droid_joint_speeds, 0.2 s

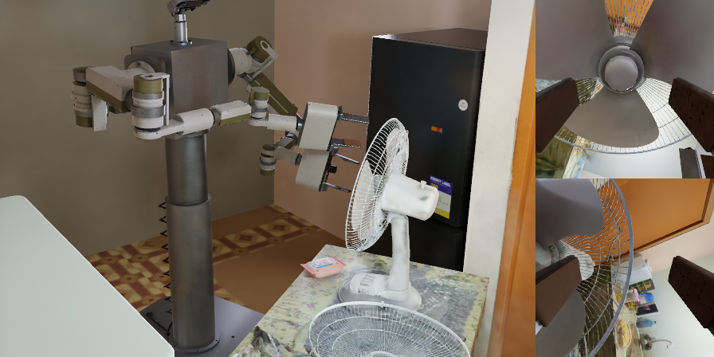R joints -5 71 -100 6 44 20, 604 65 566, 78 61 -14, 37 -28 88, 83. L joints 51 66 -105 43 87 155, 531 167 387, 99 7 -14, 11 31 94, 84. Camera 1333 -1477 1042, -53 78 -34, 83 56 0

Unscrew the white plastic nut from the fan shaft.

[-0.02, 0.03, 0.04, -0.11, -0.06, 0.01, 0.00, 0.00, 0.00, 0.00, 0.00, 0.00, 0.00, 0.00]
